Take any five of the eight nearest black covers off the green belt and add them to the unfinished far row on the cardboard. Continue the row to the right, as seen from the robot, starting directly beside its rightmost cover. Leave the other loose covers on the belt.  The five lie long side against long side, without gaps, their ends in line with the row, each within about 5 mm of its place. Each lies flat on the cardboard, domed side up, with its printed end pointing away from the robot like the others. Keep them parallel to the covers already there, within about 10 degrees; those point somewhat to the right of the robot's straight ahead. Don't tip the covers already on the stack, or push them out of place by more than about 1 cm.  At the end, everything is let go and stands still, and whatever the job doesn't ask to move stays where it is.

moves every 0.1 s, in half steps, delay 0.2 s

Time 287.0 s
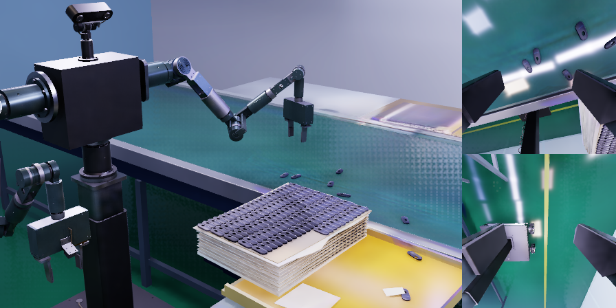C519 R393692563501600499433500426080e340676599 L575679803501600499551499414080e510660804 E500536

B520499486
B520499486
B520499486
B520499486
B520499486
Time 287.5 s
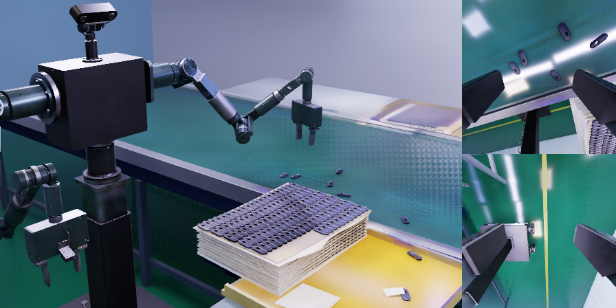C519 R393692558501600499430500428080e340676597 L583679793501600499548499412080e517660796 E500536

B520499486
B520499486
B520499486
B520499486
B520499486
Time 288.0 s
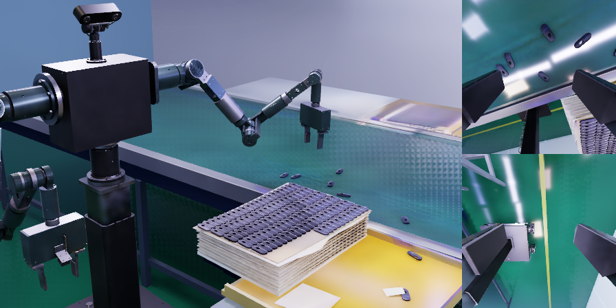C519 R392692554501600499428500431080e341676594 L590679782501600499545499411080e524660787 E500536

B520500487
B520500487
B520500487
B520499486
B520499486
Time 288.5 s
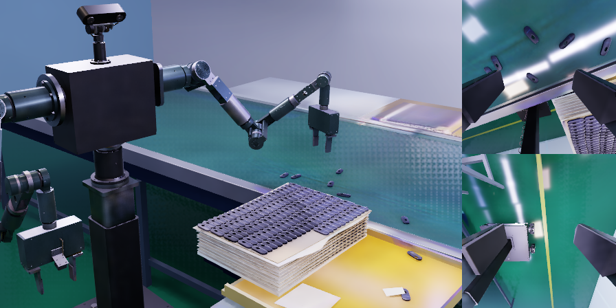C519 R392692550501600499426500433080e342676591 L596679771501600499542499409080e531660778 E500536

B520499486
B520499486
B520499486
B520499486
B520499486
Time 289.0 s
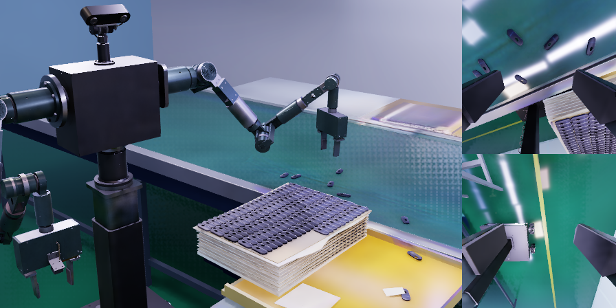C519 R391692546501600499424500435080e342676589 L602679761501600499539499408080e537660770 E500536

B520500486
B515499490
B510499494
B506499497
hold
